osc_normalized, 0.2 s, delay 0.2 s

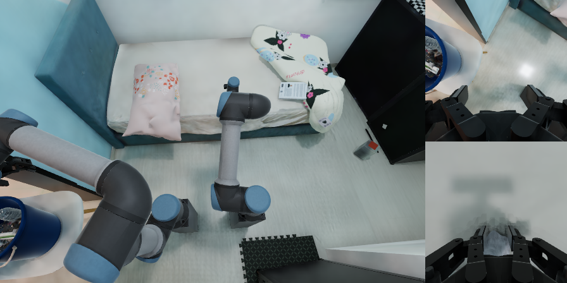R 795 -196 22, 17 1 -98, 3 -100 -1, 32. L 122 694 553, 12 7 -99, 50 -86 0, 85. Camera -149 -3 1231, 46 -3 -89, -8 -100 -1

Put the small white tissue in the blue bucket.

[-0.014, 0.001, -0.001, 0.000, 0.000, 0.000, 0.23, 0.000, 0.000, 0.000, 0.000, 0.000, 0.000, -1.00]
